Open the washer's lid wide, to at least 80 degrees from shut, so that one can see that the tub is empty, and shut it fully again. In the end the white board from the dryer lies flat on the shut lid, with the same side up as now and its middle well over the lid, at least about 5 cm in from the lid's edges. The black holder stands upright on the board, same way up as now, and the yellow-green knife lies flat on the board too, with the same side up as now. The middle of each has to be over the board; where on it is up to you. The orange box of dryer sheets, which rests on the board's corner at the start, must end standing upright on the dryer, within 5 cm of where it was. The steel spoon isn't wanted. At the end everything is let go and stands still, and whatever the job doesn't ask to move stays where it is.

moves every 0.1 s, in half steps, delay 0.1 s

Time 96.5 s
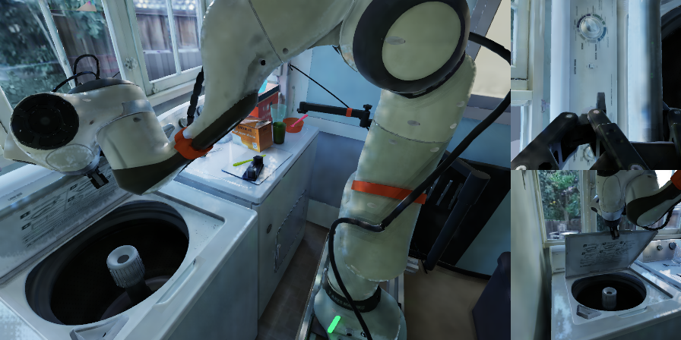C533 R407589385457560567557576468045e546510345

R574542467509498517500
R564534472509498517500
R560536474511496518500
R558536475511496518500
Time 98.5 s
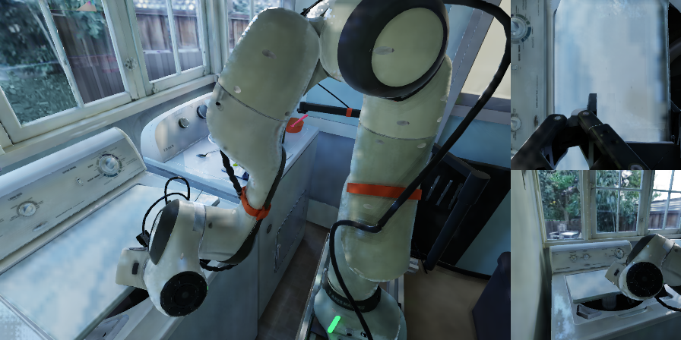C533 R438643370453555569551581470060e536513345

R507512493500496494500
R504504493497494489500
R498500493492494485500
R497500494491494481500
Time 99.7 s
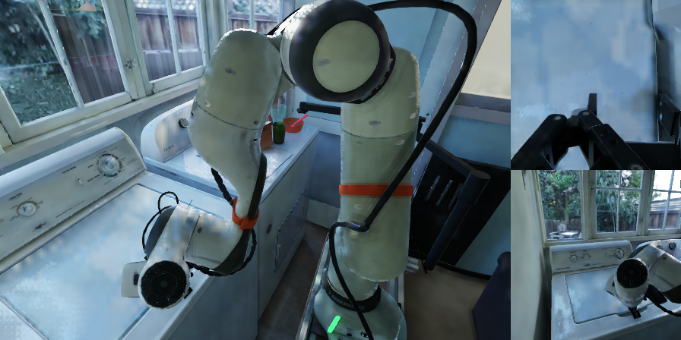C533 R445661367473576560571557459060e527516349

R484482496499494501500
R488486495500494503500
R495484490500494503500
R502484489500494503500
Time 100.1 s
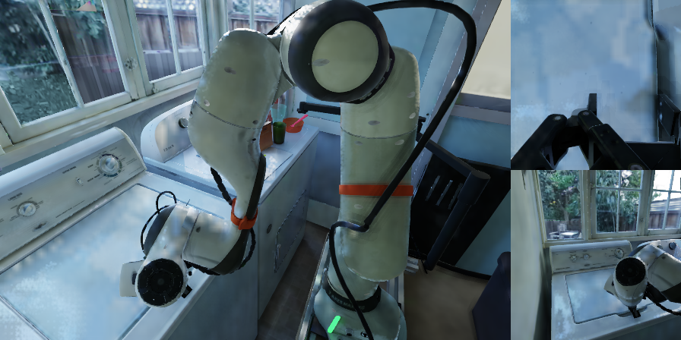C533 R445661367474576559572556459059e527516349

R511472483500494503500
R518462478500494503500
R525434476500494503500
R530408476500494503500
R529416481502494504500
R529436486503492506500
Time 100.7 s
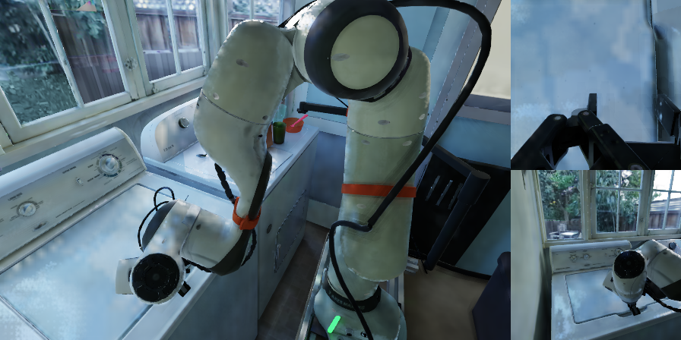C533 R445656365475577558572555458059e531514348

R529464489502494504500
R528484490
R525490491
R522492491
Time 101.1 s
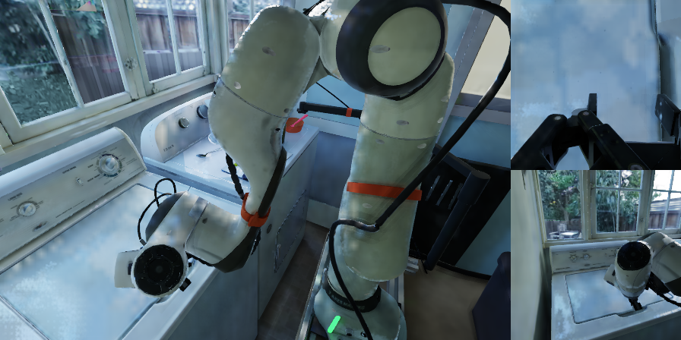C533 R447650364473576559571557459059e538512345

R518490492
R513490495
R506492500
R501496501
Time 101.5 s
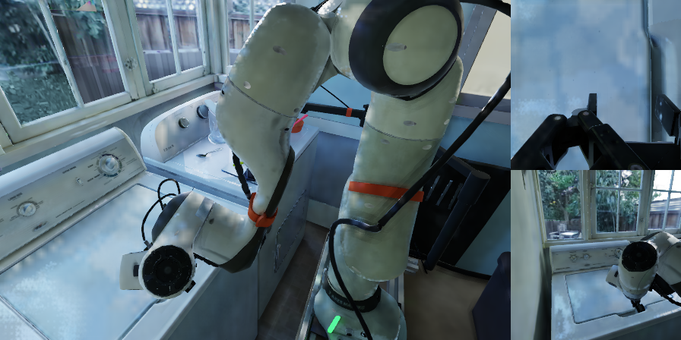C533 R449650363472576558572557460059e541511344

hold
R497502503
R496504502
R496504502
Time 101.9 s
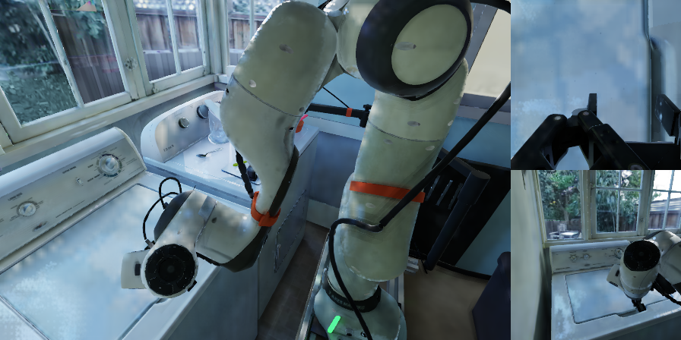C533 R449649363471576558572558461059e542511344

R497504500
R496504499
R496504499
R496504499
R496504499
R496494502
R497484503
R499470524499504501500
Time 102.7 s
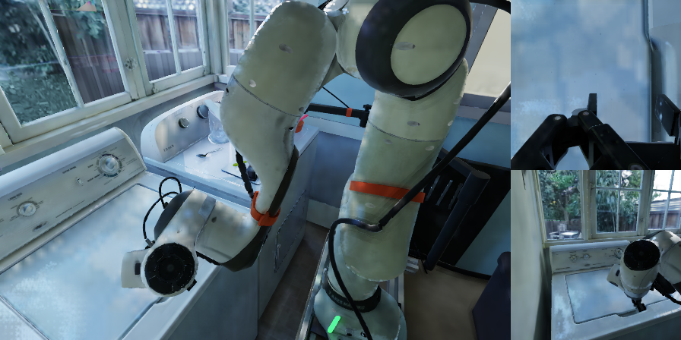C533 R449649363472576558572557460059e542511344

R502454545497508503500
R507450572495512506491
R513452589493514507491
R519460594493516507493
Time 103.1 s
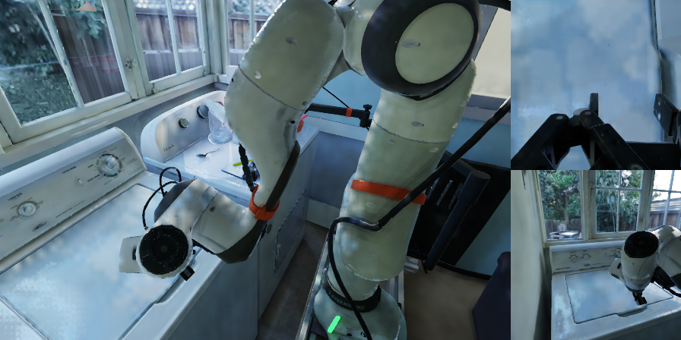C533 R448644371474577558569557455050e546510344

R526470595492516506495
R529474592492516506495
R529478592492516506500
R525482567495512506500
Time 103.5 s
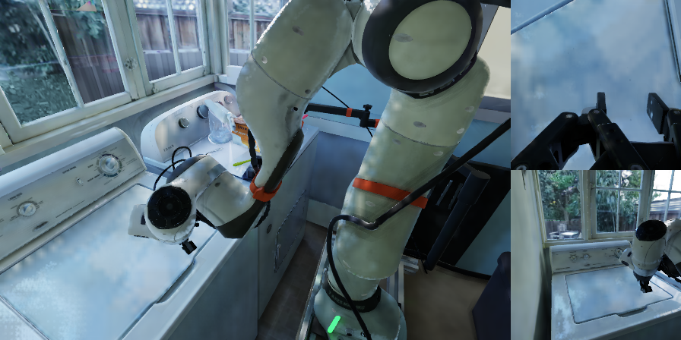C533 R450640386477579556563556447045e549510346

R524484566495514506495
R522482570495514506495
R522480583492516506500
R517482567493512505500
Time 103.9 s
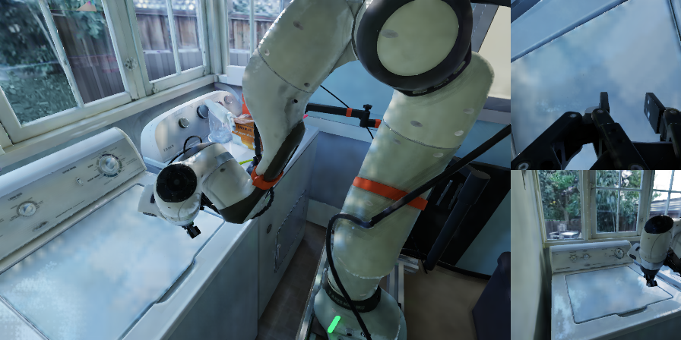C533 R452639396479580555558556441040e550510347

R514482570493512505495
R513482575495514506495
R513480586492516506500
R510486569493512505500
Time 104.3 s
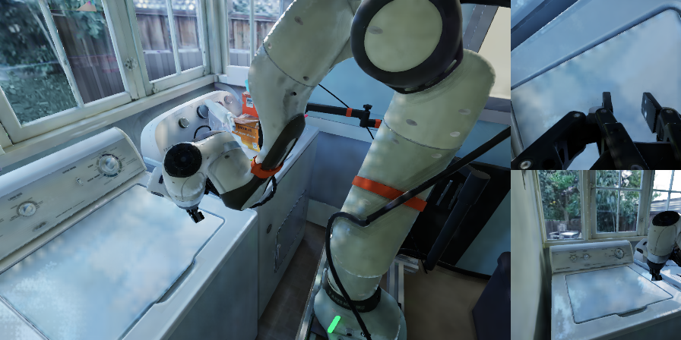C533 R455636409481582554551555434035e551509349

R510488572493512505495
R510492575493514505495
R510492586490516505500
R507498569492512503500
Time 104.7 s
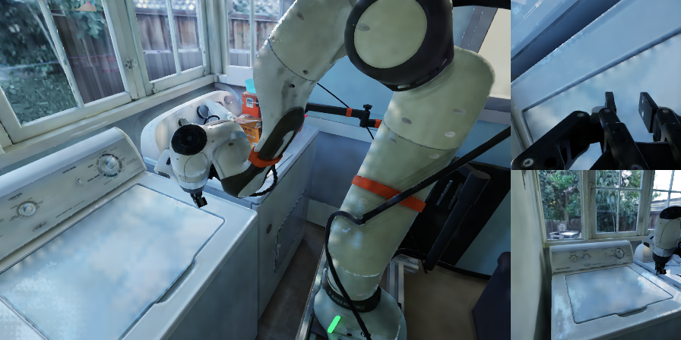C533 R457634418482583552545554429030e552509351

R506502573492512503495
R506506576492514503495
R508506589492516503500
R504508572493512502500
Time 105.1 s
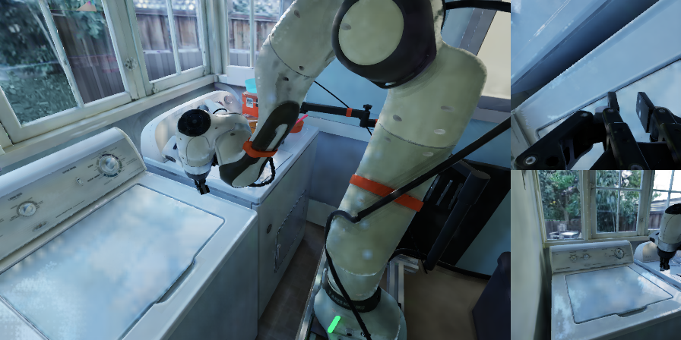C533 R458632430484585550538552424025e550510354

R504512575493512502500
R504518578492514503500
R506520590492516503500
R504520572493512502500
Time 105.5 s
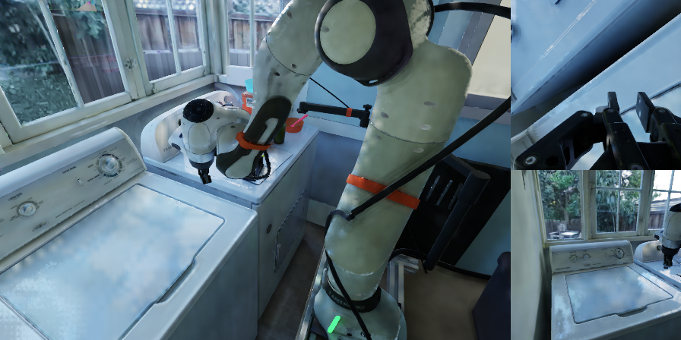C533 R460632443486587548530550419025e547511359

R504522575493512502491
R503524579492512503491
R505526589492514503493
R504524575493512502500
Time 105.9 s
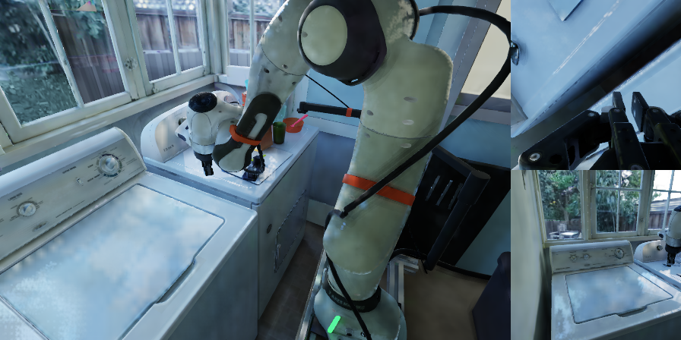C533 R462633452487588546524548415015e544512363

R504526578493512502495
R503526579493514502495
R505526589490516502500
R503524573493512502500
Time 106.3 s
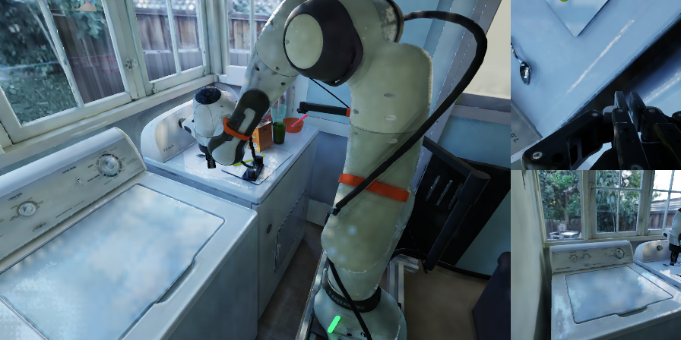C533 R463635464488589543516545412011e540515369

R503526576492512500495
R502528578492512500495
R502530586490514502500
R501528566491512497500
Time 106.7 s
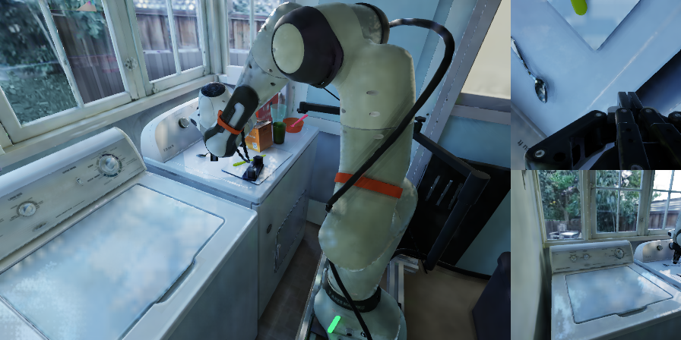C533 R465636476488590541508543410005e536518375

R504530569491512497495
R503530571489514498495
R504530578486516498500
R502528565487512496500
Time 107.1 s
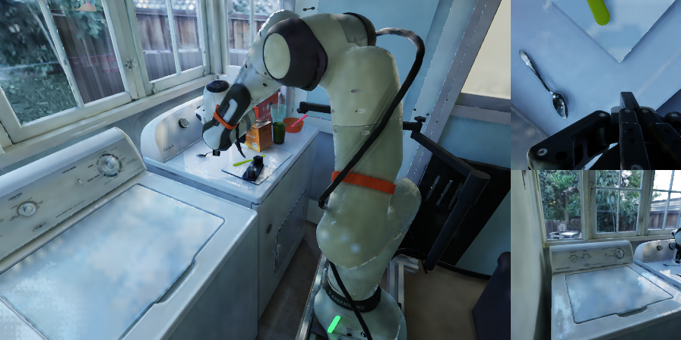C533 R467638489488591540500540408000e533522383

R502528559489510498500
R498528550489510498500
R499526543490510496499
R497524535490508496499
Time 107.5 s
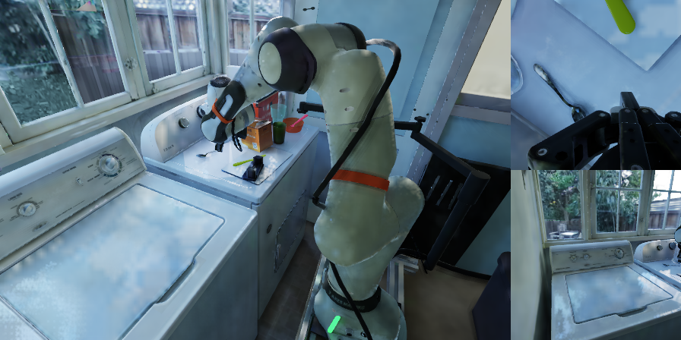C533 R468639498489592538494538408000e532526388

R497524527490506496499
R496522519490504496499
R498522514490504496499
R498522511491504495499
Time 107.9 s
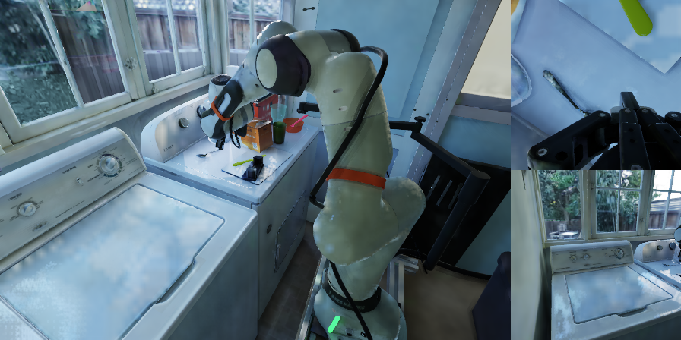C533 R468640504489592537491536407000e531529392

R497522509491504495499
R497522509491502495499
R497520506491502495499
R499520501491502495499
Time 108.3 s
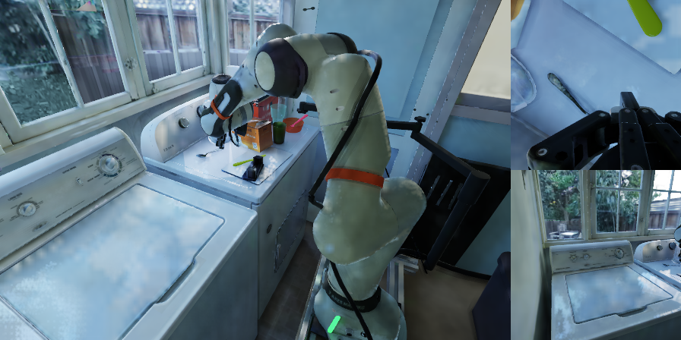C533 R468640507489592537489535407000e531531393

R496518496491502495499
R495518490491500495499
R495518487491500495499
R497518489491500495499
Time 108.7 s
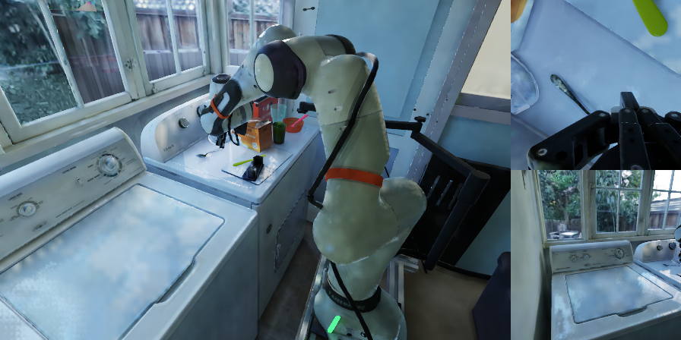C533 R468641508489593536488535407000e530532394

R498518487491500495499
R497514492494500495499
R497510494
R499504499
